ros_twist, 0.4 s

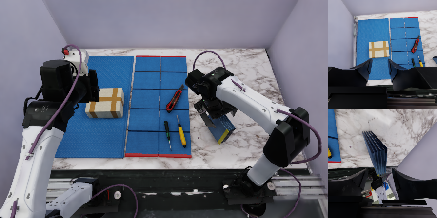R 244 -209 158, 14 -38 -92, 36 -84 40, 77. L 316 275 296, 84 -7 -54, -10 -100 -1, 48. Camera -94 40 851, 49 -3 -87, -6 -100 0

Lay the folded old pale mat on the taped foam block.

right_twist: {linear: {x: 0.002, y: -0.002, z: -0.034}, angular: {x: 0.00, y: 0.00, z: 0.02}}
right_gripper: {position: 0.078}
left_twist: {linear: {x: 0.000, y: 0.000, z: 0.000}, angular: {x: 0.00, y: 0.00, z: 0.00}}
left_gripper: {position: 0.048}
